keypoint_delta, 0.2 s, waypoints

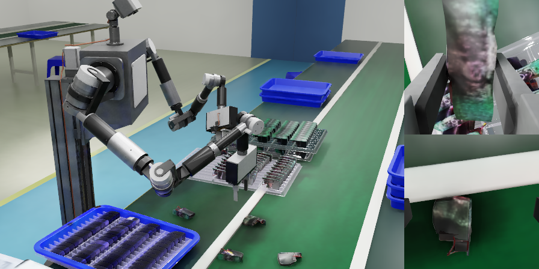R 141 772 1501, 1 99 11, 53 -10 84, 70. L 80 716 1802, -2 84 -54, -64 41 65, 23. Camera 873, 0 34 94, 100 0 0

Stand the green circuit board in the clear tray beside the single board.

R514510498489495479503509481 L503499531496498503494519529
